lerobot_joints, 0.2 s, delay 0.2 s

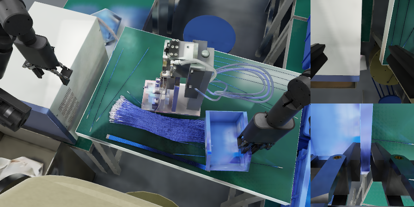R joints -40 78 56 -93 46 129 31, 377 -232 114, -7 0 -100, 27 -96 -2, 12. L joints -125 -79 111 -112 -35 139 -40, 398 420 136, -3 -2 -100, 3 -100 2, 78. Camera 69 -40 938, 40 13 -91, 32 -95 0
{"right_j1.pos": -40.1, "right_j2.pos": 77.9, "right_j3.pos": 56.0, "right_j4.pos": -93.4, "right_j5.pos": 45.8, "right_j6.pos": 129.2, "right_j7.pos": 30.7, "right_grip.pos": 15, "left_j1.pos": -125.0, "left_j2.pos": -78.7, "left_j3.pos": 110.7, "left_j4.pos": -112.4, "left_j5.pos": -34.5, "left_j6.pos": 139.1, "left_j7.pos": -39.7, "left_grip.pos": 100}

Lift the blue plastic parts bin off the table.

{"right_j1.pos": -32.6, "right_j2.pos": 97.1, "right_j3.pos": 37.4, "right_j4.pos": -83.8, "right_j5.pos": 47.4, "right_j6.pos": 120.9, "right_j7.pos": 43.6, "right_grip.pos": 0, "left_j1.pos": -124.9, "left_j2.pos": -78.9, "left_j3.pos": 110.9, "left_j4.pos": -112.4, "left_j5.pos": -34.4, "left_j6.pos": 139.0, "left_j7.pos": -39.9, "left_grip.pos": 100}
